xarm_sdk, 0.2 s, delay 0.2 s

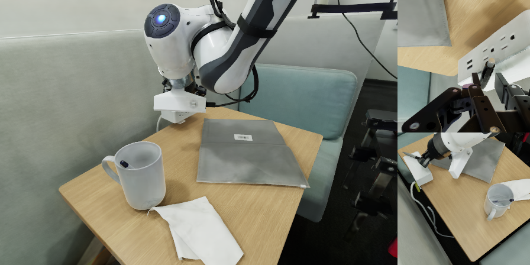R 704 -28 99, 28 -64 -72, 91 41 -1, 25. Camera 350 491 353, 44 -73 -52, -86 -51 0
arm.set_servo_cartesian([703.8, -27.8, 98.7, -179.4, 44.0, 114.5])
arm.set_gripper_position(243)

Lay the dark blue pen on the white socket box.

arm.set_servo_cartesian([690.3, 10.4, 180.8, -180.5, 38.8, 113.0])
arm.set_gripper_position(240)
